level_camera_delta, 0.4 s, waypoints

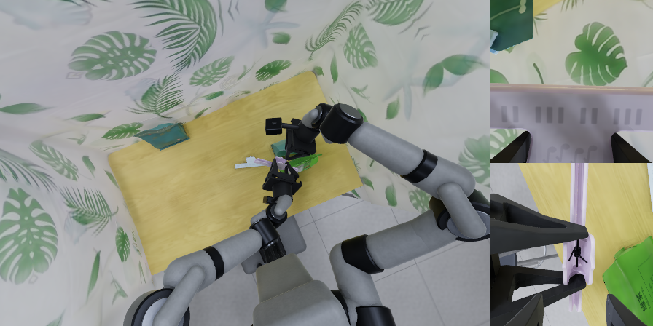R 135 667 71, -29 84 -45, 8 49 87, 35. L 118 717 41, 5 57 82, -96 -21 20, 40. Camera 1031, 1 100 6, 100 -1 0

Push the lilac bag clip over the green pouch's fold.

R499499500501499500501 L500497501501500500460
